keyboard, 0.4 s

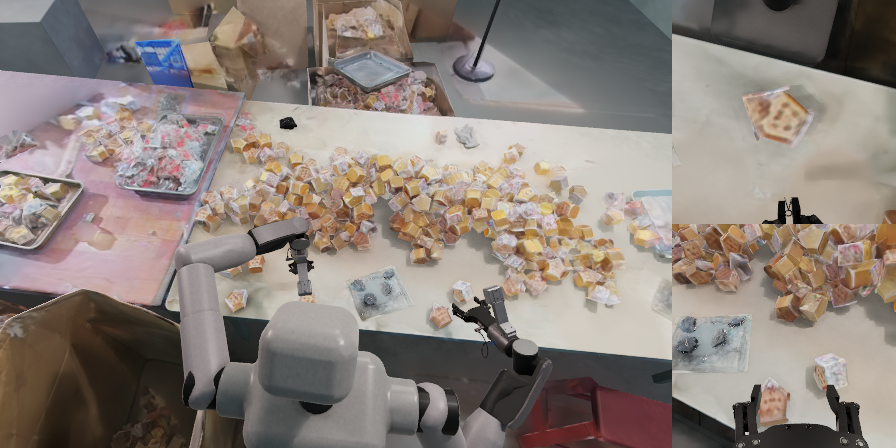R 439 1098 438, -25 58 77, 95 1 30, 70. L -95 1209 591, 0 100 -1, -99 -1 -17, 7. Camera 1276, 2 83 56, 100 -2 0

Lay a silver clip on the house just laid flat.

L> a55 r4 w19 x7
